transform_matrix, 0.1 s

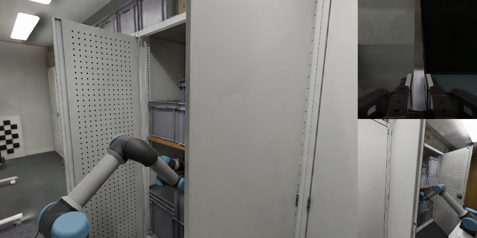R 866 229 128, 88 1 -48, 1 -100 0, 14. Camera -153 -727 728, 69 71 -14, 72 -69 0
matrix: 0.480 0.009 0.877 0.866 0.006 -1.000 0.008 0.229 0.877 0.002 -0.480 0.128; gripper: 0.014

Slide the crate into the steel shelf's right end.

matrix: 0.472 0.003 0.882 0.877 0.005 -1.000 0.001 0.202 0.882 0.004 -0.472 0.131; gripper: 0.000
